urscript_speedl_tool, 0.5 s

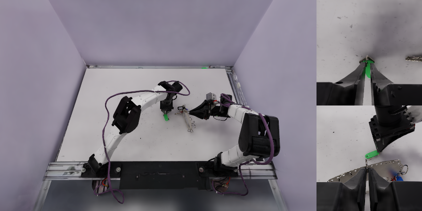R 189 720 393, -98 7 16, 17 6 98, 2. L 49 825 453, -1 98 21, 100 1 -2, 10. Camera 854, 0 86 52, 100 0 0

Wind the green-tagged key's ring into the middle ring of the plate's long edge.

speedl(in_tool([0.000, 0.000, 0.000, 0.00, 0.00, 0.00]), a=5) # right
rq_move(255) # right
speedl(in_tool([0.001, 0.001, 0.000, 0.00, 0.00, 0.00]), a=5) # left
rq_move(228) # left
